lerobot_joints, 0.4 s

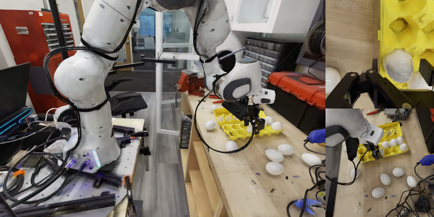R joints 8 32 3 -118 -6 173 4, 665 137 49, 35 8 -93, -21 98 0, 64. Camera 226 -481 478, 2 88 -47, 100 -1 2
{"j1.pos": 8.1, "j2.pos": 32.4, "j3.pos": 2.8, "j4.pos": -117.9, "j5.pos": -5.8, "j6.pos": 172.7, "j7.pos": 3.8, "grip.pos": 73}

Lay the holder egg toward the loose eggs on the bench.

{"j1.pos": 8.1, "j2.pos": 32.4, "j3.pos": 2.8, "j4.pos": -117.9, "j5.pos": -5.8, "j6.pos": 172.7, "j7.pos": 3.8, "grip.pos": 27}
